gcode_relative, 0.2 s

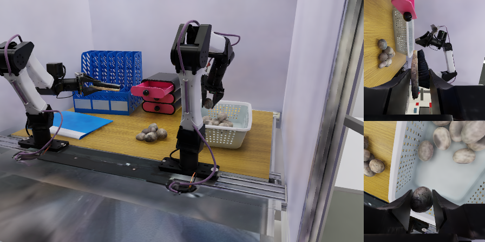R 285 -300 154, 32 33 -89, 39 -90 -19, 36. L 245 189 205, 57 -82 -3, 3 -1 100, 33. Camera -763 -522 493, 89 28 -36, 31 -95 0

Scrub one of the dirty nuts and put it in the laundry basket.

T1 G91 G1 X7.6 Y-7.3 Z-41.6 A-2.9 B0.6 C-3.8 S0.0
T2 G91 G1 X0.0 Y0.0 Z0.0 A0.0 B0.0 C0.0 S0.0
